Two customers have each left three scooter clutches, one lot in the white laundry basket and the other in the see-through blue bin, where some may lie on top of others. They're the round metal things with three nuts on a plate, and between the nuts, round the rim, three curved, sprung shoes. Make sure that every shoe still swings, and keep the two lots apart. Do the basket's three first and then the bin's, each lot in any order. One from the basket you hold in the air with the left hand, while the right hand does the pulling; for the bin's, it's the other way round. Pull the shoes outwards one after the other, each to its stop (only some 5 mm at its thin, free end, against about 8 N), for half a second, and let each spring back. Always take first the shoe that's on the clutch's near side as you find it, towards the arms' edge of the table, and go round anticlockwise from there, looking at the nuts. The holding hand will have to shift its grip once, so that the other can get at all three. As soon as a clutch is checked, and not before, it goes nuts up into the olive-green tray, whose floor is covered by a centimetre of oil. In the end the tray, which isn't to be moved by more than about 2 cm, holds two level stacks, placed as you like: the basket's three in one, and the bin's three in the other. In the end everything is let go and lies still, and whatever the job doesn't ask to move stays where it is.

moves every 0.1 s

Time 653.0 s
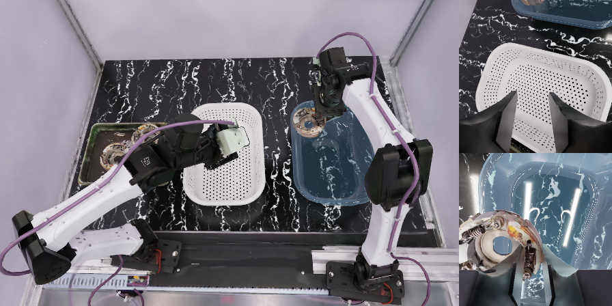C562 R558704396496593536599499513021 L492677355572547551536538415040

R463455494512486506490
R460459492511485505490
R465461496511488506490
R461463494511487507490
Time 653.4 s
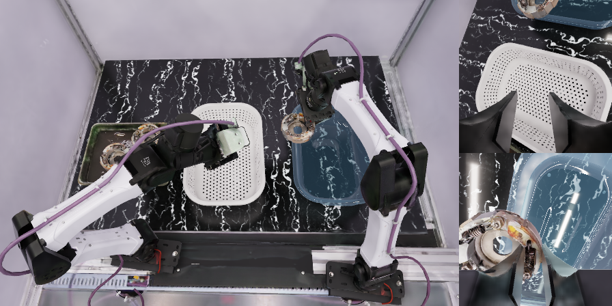C562 R548702391492594533596499527021 L492677355572547551536538415040

R460465492510486507490
R457465490511484506490
R464465493510487507490
R462467491509486507490 L501500500
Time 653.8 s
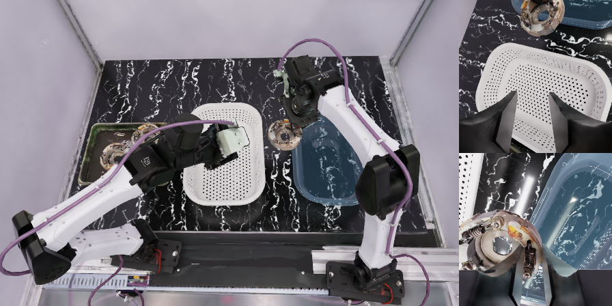C562 R537702386488594531591498541021 L492677355572547551536538415040

R461468490508486507490 L503501500
R459468490509485507490 L504501500
R456468489508480507490 L515504500
R455468490507476507490 L525508501499500499500
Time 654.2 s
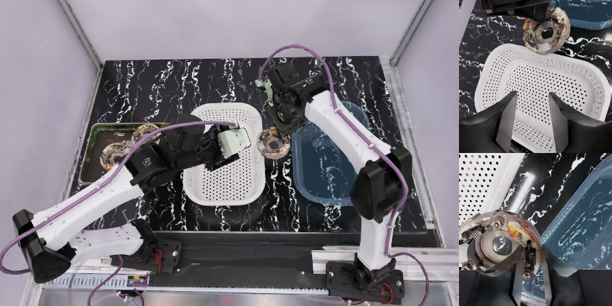C562 R527701380484595528583498556021 L493678354572548550535538414040

R467469496507480508490 L537511502
R477474501506486507490 L541510504500499497500
R486483505505492507490 L536504505502498496500
R491485506504496506490 L532499507503497494500
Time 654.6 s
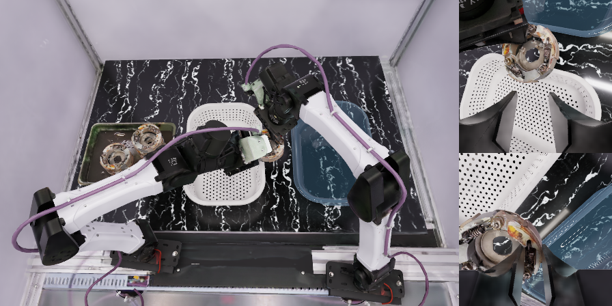C562 R522697378479594526574498567021 L504684353572550548532537413040

R490485508505498507490 L528496507503497494500
R490485508505499507490 L526495507502497494500
R489485508505499507490 L523496506502498495500
R489485508505499507490 L520493506502498495500
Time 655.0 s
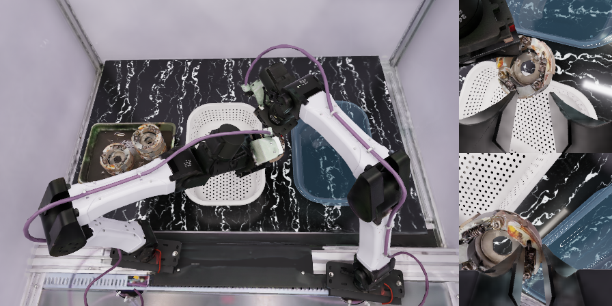C562 R522697378479594526573498568021 L510687354572550549534536413040

R490485508505499507490 L517489505503498495500
R491487508504499506490 L516488505502498495500
R493490507504500505490 L516488505502499495500
R496492506503500504490 L517487506502499494500
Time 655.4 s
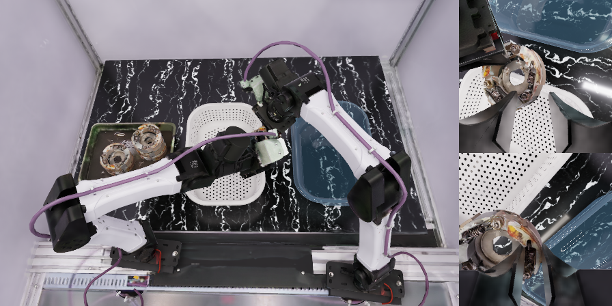C562 R520695379474593528573500569021 L513689354572550549534536413040

R498496504502500502490 L518486505503499494500
R500497502 L516484505503499494500
R501498501 L513483505503499494500
R502498501 L510482506503499495500
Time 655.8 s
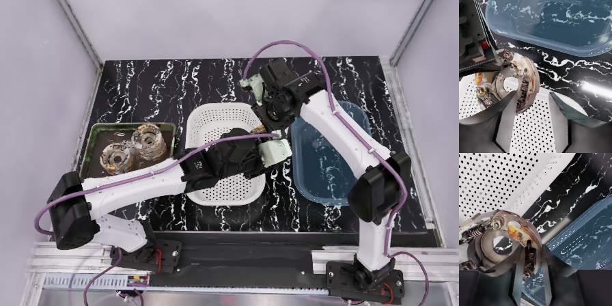C562 R519694379473592528573500569021 L515689354572549549534536413040

R501498501 L509482505503499495500
R501498500 L509482505503499495500
R500498500 L509482505502499495500
R500498500 L508484504502499495500
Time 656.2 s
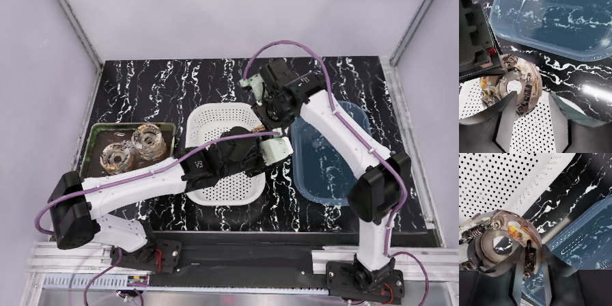C562 R519694380473592529573500569021 L516687355573546550536536414040

R500498500 L505489503501500497500
R500498500 L502496501
R501498500
hold
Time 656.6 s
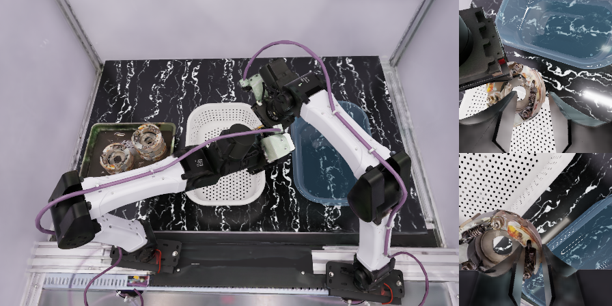C562 R519694380473592529572500569021 L517685355574544551537536415040

L499502500
L499502500
L499502500
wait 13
L502505501
L503509503
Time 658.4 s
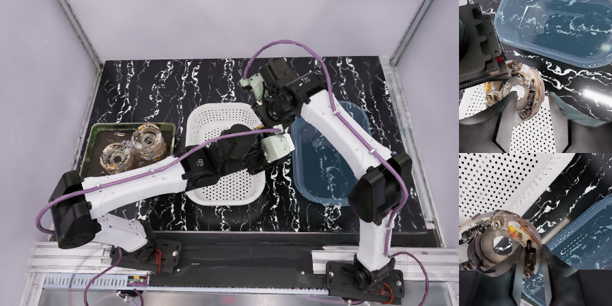C562 R519694380473592529572500569021 L517685355573545551537536414040

L506513505
L508513506
L508512506
L506511506
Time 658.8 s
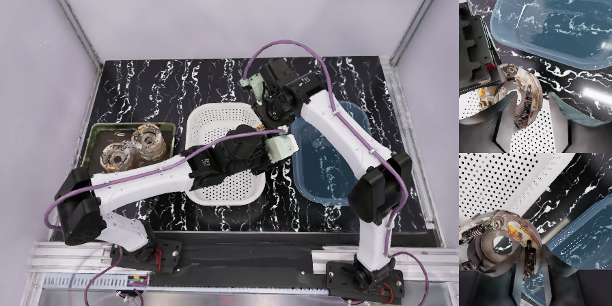C562 R519694380473592529572500569021 L519688356573546550536536414040

L504509504
L503510504
L503511504
L504514504
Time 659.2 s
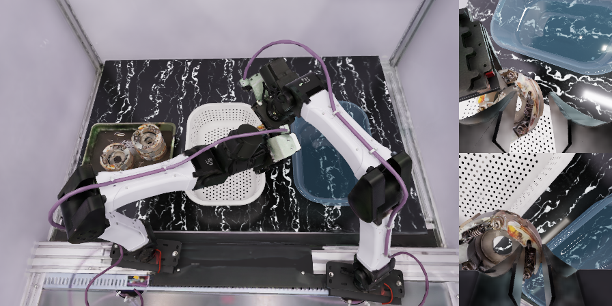C562 R519694380473592529572500569021 L521689358574545551537536414040

L502514503
L500512502
L498509501
L498508501
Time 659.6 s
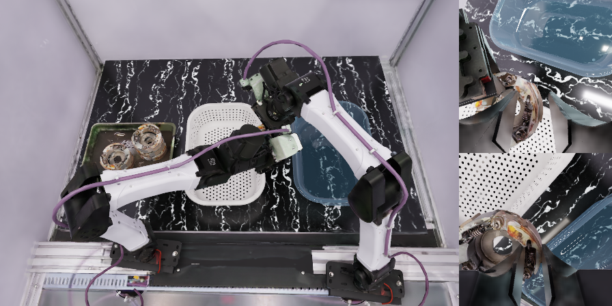C562 R519694380473592529572500569021 L522690358574545551537536414040

L497509501
L497509501
L497508500
L499504500
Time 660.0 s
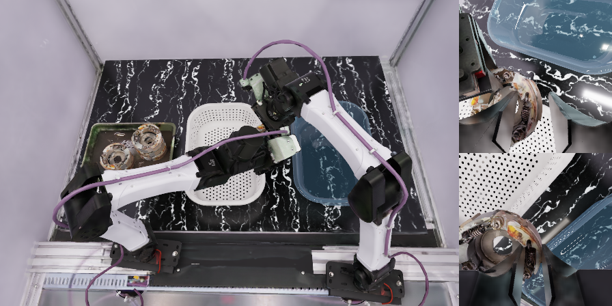C562 R519694380473592529572500569021 L521692358573545551537536414040

hold
hold
hold
hold
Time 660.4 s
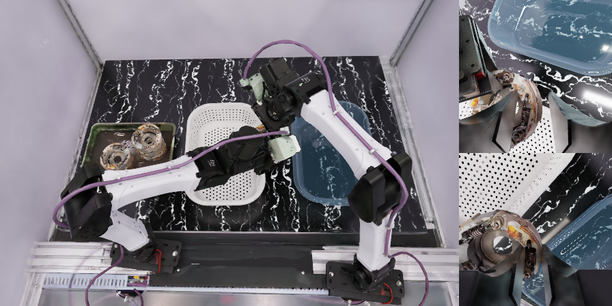C562 R519694380473592529572500569021 L522692358574545550537536414040

hold
L498500501500499501460
L498500501501499501460
L498501500500500501475
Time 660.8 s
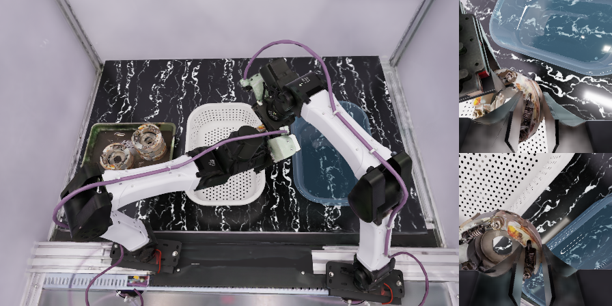C562 R519694379473592529573500569021 L521692359574544551537536415025

L499501499500500501475
L500501499500495501475
L502501499500490501490
L504500499500484501490
L505500500500480501490
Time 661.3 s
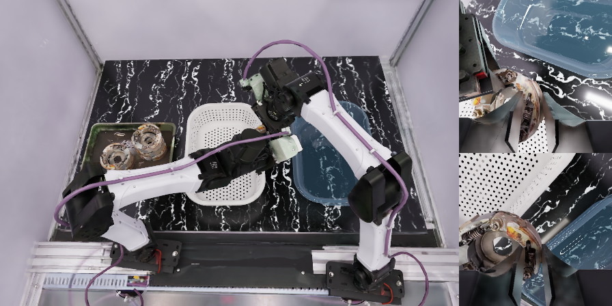C562 R519694379473592529572499570021 L522692359570544556543538418025

L504499500499481501490
L502499501498483501490
L500499500498488501490
L499498500498491501490
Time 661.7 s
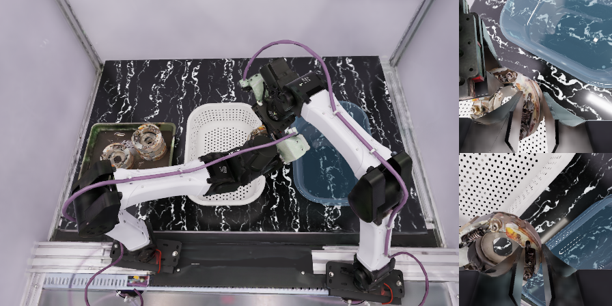C562 R520694380473592529571499570020 L524692359563543564551538423025

L498498500498494501490
L498498500498495501490
L498498500498495501490
L498499500499495500490
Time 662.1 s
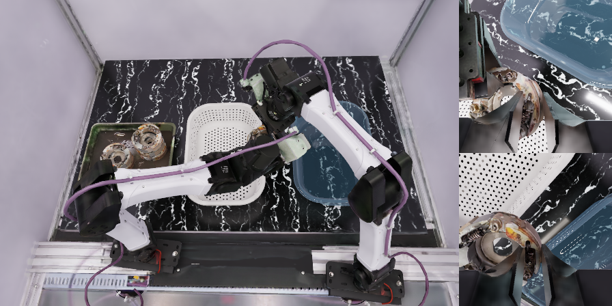C562 R519694379473592529572500569020 L524692359562545565553537424025

L498499500499496500490
L498498500
L499498501
hold
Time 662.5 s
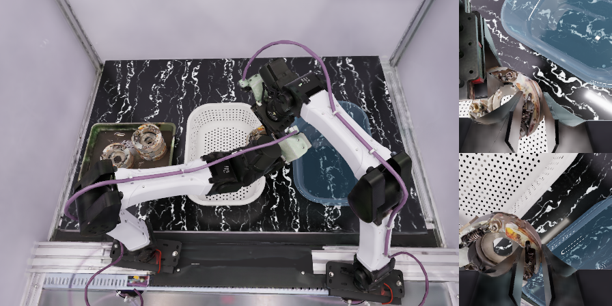C562 R519694379472592528572500570021 L524692359560546566555537425025

R501500502 L500498501
L500498501
L500498501
L500499501
L500499501
L500498501
L500498501
hold
L500498501
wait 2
L498499501501507500490
L496499501501514500490
L494499501501520500517
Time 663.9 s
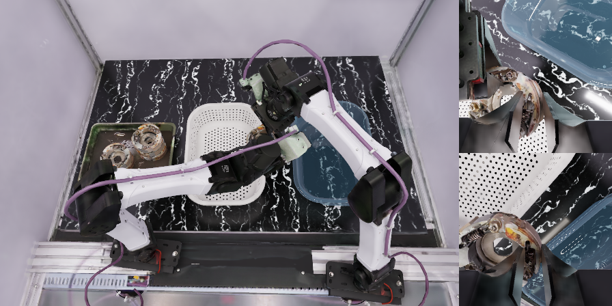C562 R519693380473592530573499568021 L523692359561545565553537424025

L493500498501526500517
R500503497 L493496492501522500516
R499504496499495499490 L497491484501519500500
R499504495499495499490 L496481476500514500500
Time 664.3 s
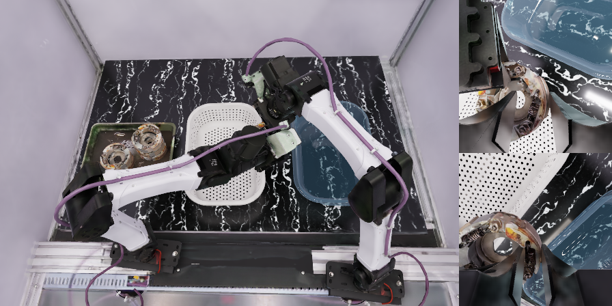C562 R520693381473591531576500565021 L519690361567544560547536420041

R499504495499495498490 L490476473499510499500
R500504495498498499490 L488478477495503497500
R501504496498502500490 L488481485491496493500
R504504498497505501490 L487485496487489491500
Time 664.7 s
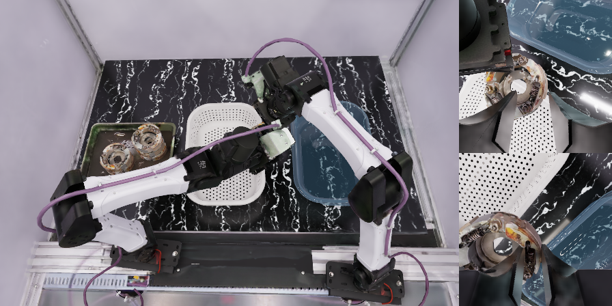C562 R520693381473591531575499566021 L516685357567544560551532420041

R505504498497507501490 L485488502485486490500
R506504499497509501490 L483488507484484489500
R508504500496511501490 L482486510484483488500
R509505501496512501490 L482488514484482487500
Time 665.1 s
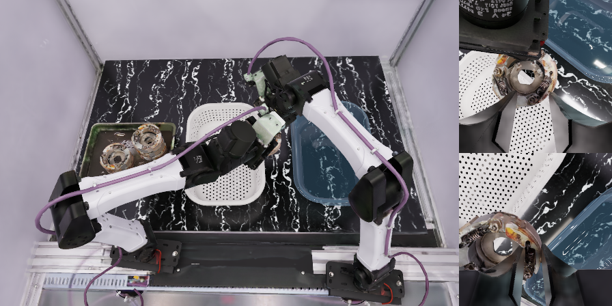C562 R520693381473591532578501562021 L512682361558546567569516429041

R510505502496512501490 L484491515484482488500
R510505502497512501490 L487496515483483488500
R510505502497512501490 L489501516483483489500
R508505500497510500490 L495505510487489493500
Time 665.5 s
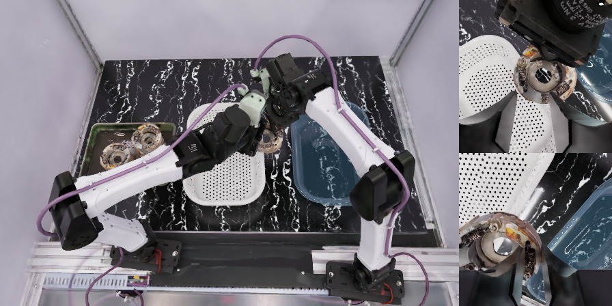C562 R523693382475591533583503555021 L507679367548548573584497446041

R507505500497509500490 L497511508487491495500
R507505500497509500490 L499512507487492496500
R507505500497508500490 L499509509488492495500
R507505500497507500490 L500506506491495496500
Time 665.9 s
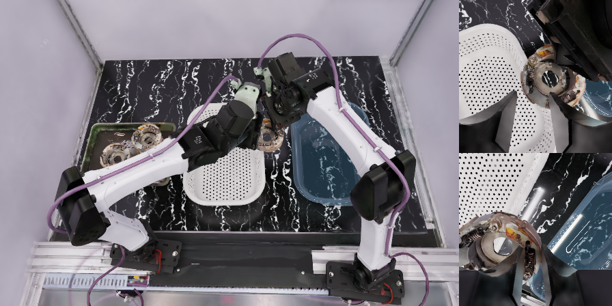C562 R524693383475591533586505551021 L506681371541553574590488459041

R506505500497507500490 L500507503491496497500
R505505499497507500490 L501506502490495497500
R505505499497508500490 L501507505489494496500
R505505499497508500490 L500508505490494497500
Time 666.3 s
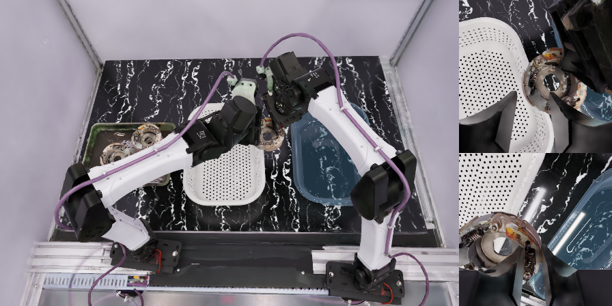C562 R524693383476591533587506548021 L506682374536556575593481468041

R505505499497508500490 L499510503490494497500
R505505499497508500490 L500509501490495498500
R505505499498506499490 L501506500492498498500
R504505498498505499490 L501505499494500499500
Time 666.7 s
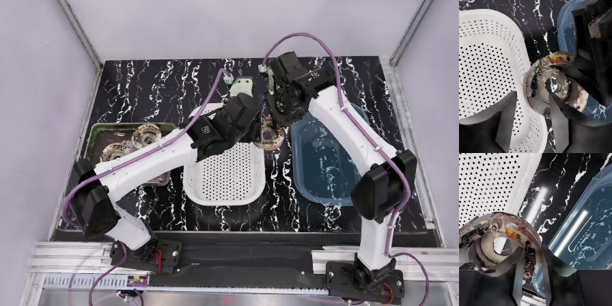C562 R525693384476591534589506545021 L506684375532559574595477478041

R504505498498504499490 L500504497495502500500
R504505498498504499490 L500503497496504501500
R503505498498503499490 L500503497497504501500
R503505498498503499490 L501503497497505502500
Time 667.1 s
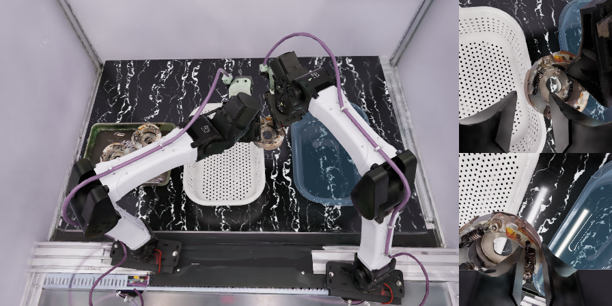C562 R525693384477591534590506543021 L506684375531560574595476480041

R503505498 L501503497497505501500
R502505498 L503503496497505501500
R502505498 L502502496498504501500
R501504498 L502501497500504501500
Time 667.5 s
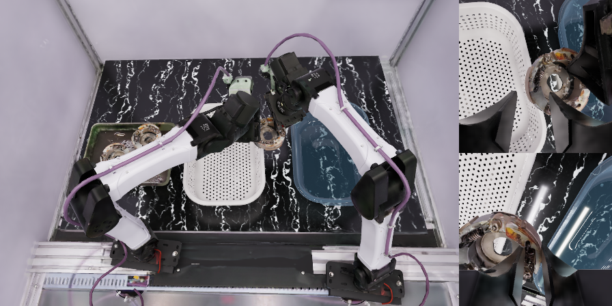C562 R526694383479592534591506541021 L506685375533562571594475478041

R500502498 L501500499
hold
hold
hold
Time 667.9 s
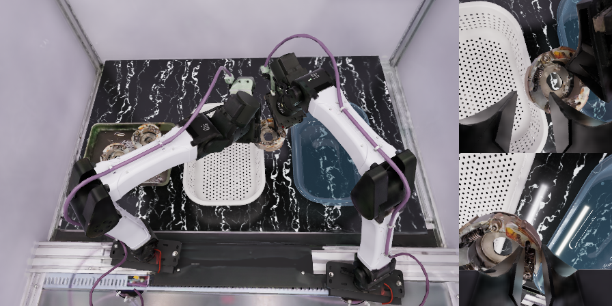C562 R526694383479592533591506541021 L506685374534562570594477476041

hold
L502502503500498500500
L504505505500497500500
L505510507500497500500
L506512509500497500500
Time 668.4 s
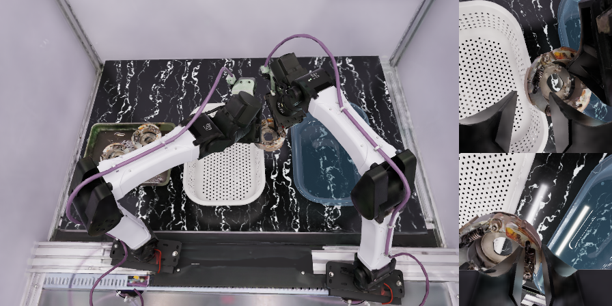C562 R526694383479592533591506541021 L507686375533563570594477476041

L505510509500497499500
L503510509500497499500
L502509508500497499500
L502511507
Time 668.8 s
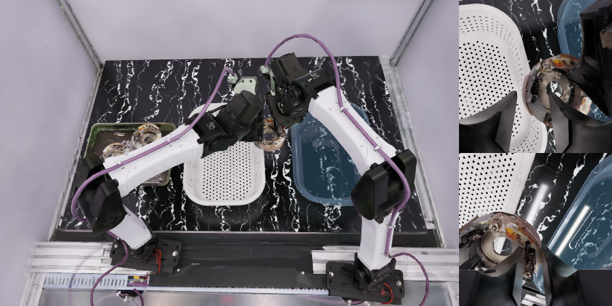C562 R526694383479592533591506541021 L509688377533562571594476476041

L502513506
L502515506
L500515504
L499514502
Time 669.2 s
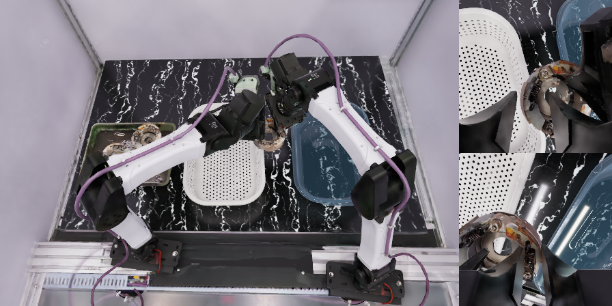C562 R526694383479592533591506541021 L510688379533561572594476477041

L498513500
L498512499
L497513499
L497513499
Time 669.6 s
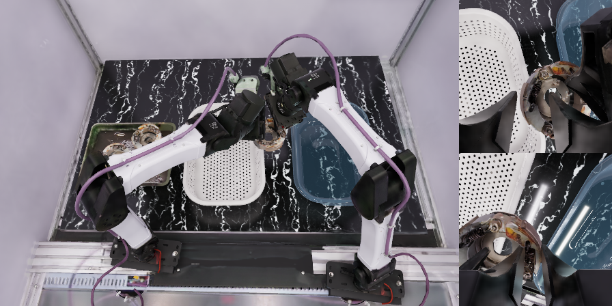C562 R526694383479592533591506541021 L510689379533561572594476477041

L497512499
L498507500
L499503501
hold
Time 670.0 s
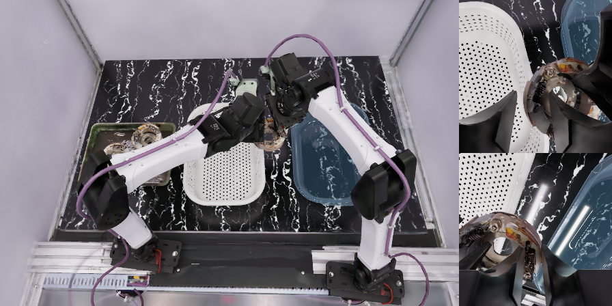C562 R526694383479592533591506541021 L509692379532563571595477477041

hold
hold
hold
L500500500500499500460
L499500500500499500460
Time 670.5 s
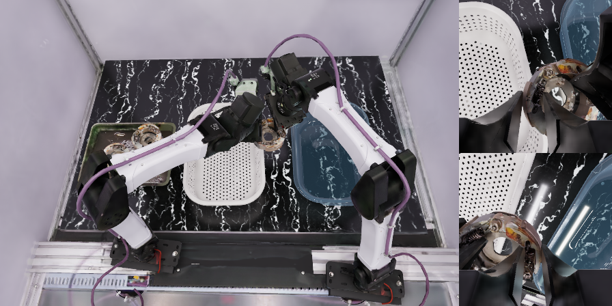C562 R526694383479592533591506541021 L509691379532563571595476478027

L499500500500499500474
L499500499500499500474
R501506499498499499490 L502490501502499497474
R503512498497500497490 L504481503504499494490
R503512498497500497521 L504482503504499494490
R503512498497500497521 L504482503504499494490
R505506499497500497520 L504482503504499495490
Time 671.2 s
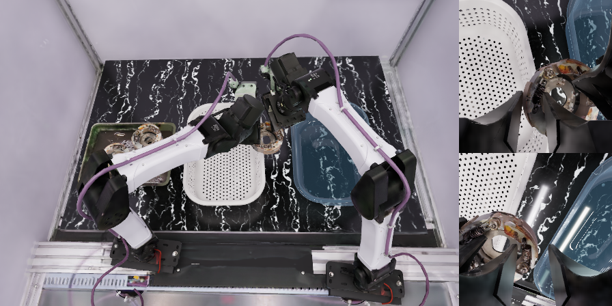C562 R525694383478592534591507541040 L507696377529567569596480479027

R508501499496500496500 L509472506506499492490
R511490499496502497500 L515459511509497487490
R515482499495505498500 L518453514511496484490
R517492492492512500500 L516454513511492484490
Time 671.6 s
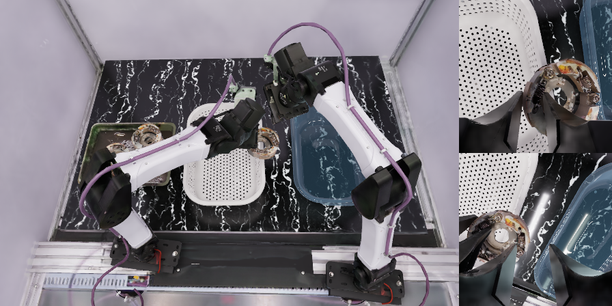C562 R526684386475588540591508540041 L505698377525570568597483481027

R516506486489519501500 L514456511510488484490
R512517477486524503500 L511460507509485486490
R509513473487527505500 L508464503508484487490
R507509472489528507500 L504470501506484489490
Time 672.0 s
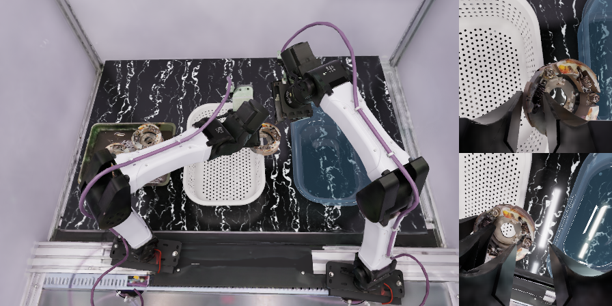C562 R528683382476589538596517521041 L506696377519566572598480492027

R504507475491529508500 L500475500505483491490
R501513479492529507500 L497478500504483492490
R498517485492527505500 L498478501505484493490
R495521488493523504500 L500478502505486493490
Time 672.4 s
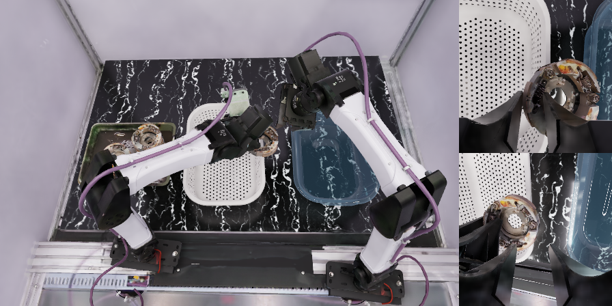C562 R528681375475588540596529496041 L504696375511567573598480504027

R495522491493521503500 L501479503505487494490
R497522492493520502500 L501481504505487494490
R497519493494520502500 L501483505505487495490
R499518495495516500500 L502486505505489496490
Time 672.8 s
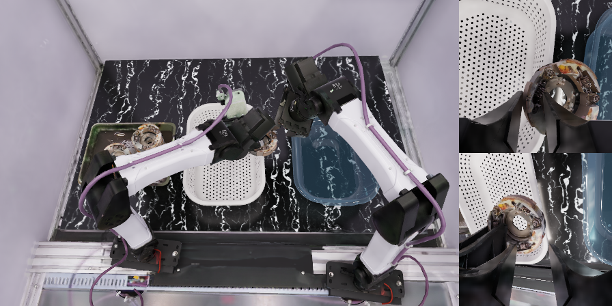C562 R526683373475588541591535480041 L502695374505567574597478513027

R499518495495515500500 L502489505504489497490
R500518497495515500500 L502490505504490498490
R501519497495512498500 L503488506505491498490
R503519497495509496500 L503487507505493498490
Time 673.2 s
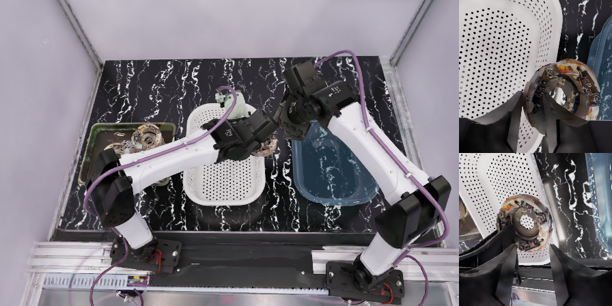C562 R525683372475587543586540469041 L502696373501568573596478519027

R504519497496505495500 L503485507506495498490
R506519497496504494500 L503485508506496498490
R506519497496503494500 L503485508506496498490
R506519497496502493500 L503486508506496498490
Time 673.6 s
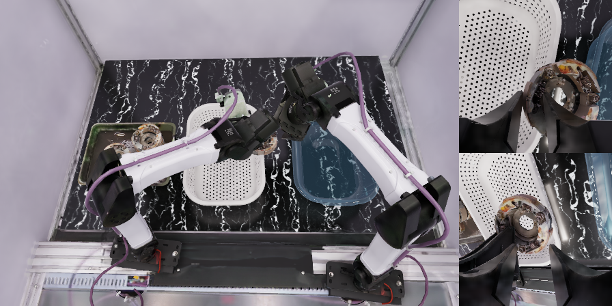C562 R525684372476587543586540467041 L503694374500567574595477521027

R505517497496501494500 L502490506505497499490
R504513498497501495500 L501496503503499500490
R503511498496501497500
R502510498496500497500 L500502500
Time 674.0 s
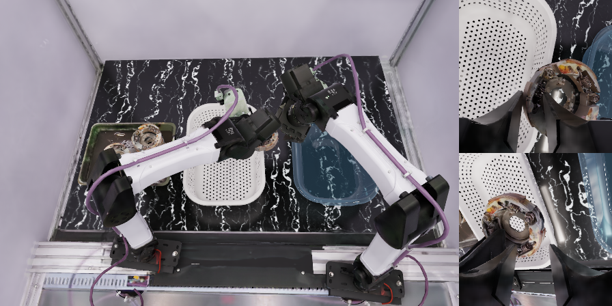C562 R526685372480588543586537465041 L503692375498564577594476522027

R501509498496500498500 L500502500
R501508498497500498500
R501503498
R500500499
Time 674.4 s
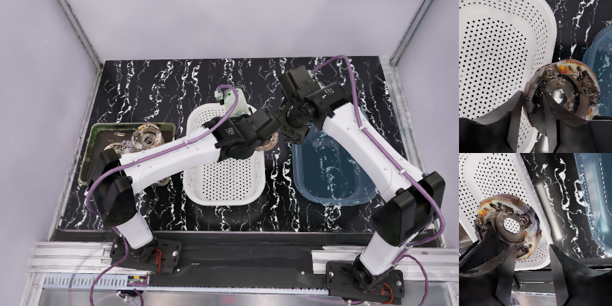C562 R526688372481590540587534464041 L503692375498564577594476522027

hold
hold
L500502499
L499502499
